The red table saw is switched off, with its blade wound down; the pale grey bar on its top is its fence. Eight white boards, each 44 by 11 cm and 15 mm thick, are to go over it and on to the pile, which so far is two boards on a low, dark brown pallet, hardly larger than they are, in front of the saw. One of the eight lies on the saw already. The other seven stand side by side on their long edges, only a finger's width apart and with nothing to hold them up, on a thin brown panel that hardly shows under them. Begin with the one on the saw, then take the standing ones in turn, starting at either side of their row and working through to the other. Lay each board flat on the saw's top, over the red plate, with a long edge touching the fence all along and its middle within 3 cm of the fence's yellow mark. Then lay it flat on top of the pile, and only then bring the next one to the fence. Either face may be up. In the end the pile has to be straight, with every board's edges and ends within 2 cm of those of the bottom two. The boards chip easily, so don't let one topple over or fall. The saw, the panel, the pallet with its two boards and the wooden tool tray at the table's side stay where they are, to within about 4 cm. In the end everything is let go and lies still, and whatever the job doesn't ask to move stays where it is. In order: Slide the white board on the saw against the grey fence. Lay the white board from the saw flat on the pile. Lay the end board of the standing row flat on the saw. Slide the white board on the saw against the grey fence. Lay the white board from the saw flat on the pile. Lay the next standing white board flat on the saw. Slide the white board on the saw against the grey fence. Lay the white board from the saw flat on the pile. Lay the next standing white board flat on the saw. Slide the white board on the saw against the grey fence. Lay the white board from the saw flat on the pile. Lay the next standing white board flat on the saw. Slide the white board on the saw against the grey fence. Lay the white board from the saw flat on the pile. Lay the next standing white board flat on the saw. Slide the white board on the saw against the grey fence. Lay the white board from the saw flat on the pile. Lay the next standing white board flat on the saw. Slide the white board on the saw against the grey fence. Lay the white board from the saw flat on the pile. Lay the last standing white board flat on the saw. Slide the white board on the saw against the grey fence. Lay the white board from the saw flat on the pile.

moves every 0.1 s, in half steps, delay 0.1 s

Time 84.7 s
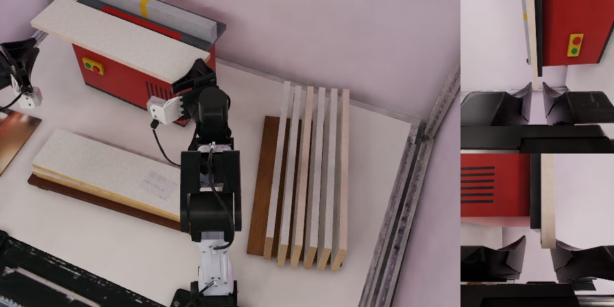C555 R480708455455504589499400504048 L387707473578504563496600498021

R485476474506502499500 L454526524489542501507
R489476477507502501500 L463526520487530500500
R487474477507502501500 L474526519486536498509
R490476478507502501500 L478530524485540496509
R489478477507502501500 L464534540482540495507
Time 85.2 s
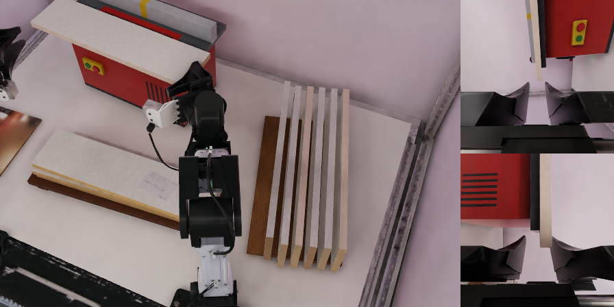C555 R478708452455504589499400504048 L378703479588501548495600506038

R490476478507502501500 L466538558480536494509
R491474482507502501500 L487536557478536495508
R493474486507502501500 L508534554477534493506
R496476487507502501500 L517540545475528494500
R497478488504502500500 L527548534472520493500
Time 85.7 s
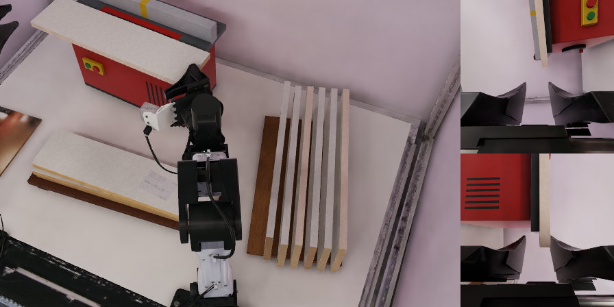C555 R477707451455503589499400503048 L371700493594500534495599512047

R497478488 L529552528470516492500
R497478490507502501500 L529552524470512492500
R497480490 L530546521471512494500
R497486493 L528542517471510494500
R497490495 L527542516471508494500
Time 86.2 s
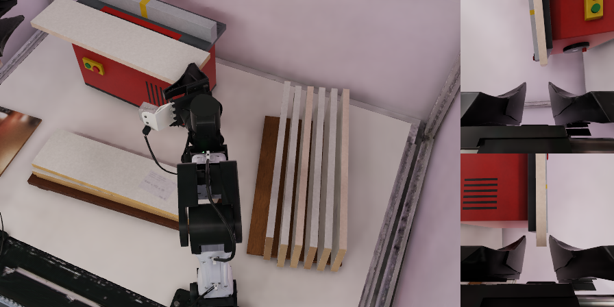C555 R477706450456502590499400502048 L373701498595500530496599513047

R501490497 L528548513469508495500
R502496499 L529554515468506493500
L528552517469506495500
L524552513469504495500
L519550513469504495500
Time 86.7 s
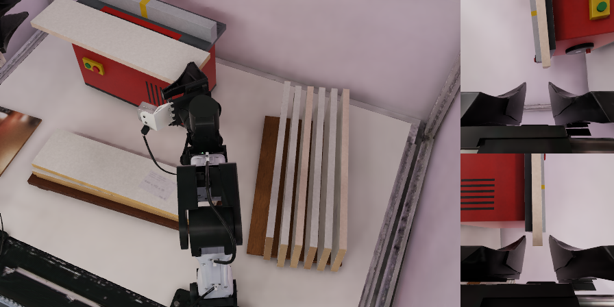C555 R477704449456500590499400500048 L375700499596499528497599513047

L516550510469502495500
L513552509469502495500
L513552509469502495500
L513552509469502495500
L512548507471502496500
